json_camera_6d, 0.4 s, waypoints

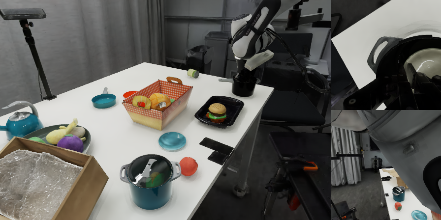R 412 -127 1073, 29 75 59, -84 50 -22, 10. Camera 459, -2 -87 -48
{"arm": {"position": [0.412, -0.127, 1.073], "rotation": [0.460, 0.432, -0.776, -0.839, 0.499, -0.219], "gripper": 0.010}}

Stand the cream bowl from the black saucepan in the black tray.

{"arm": {"position": [0.411, -0.172, 1.041], "rotation": [0.459, 0.417, -0.784, -0.837, 0.498, -0.226], "gripper": 0.000}}
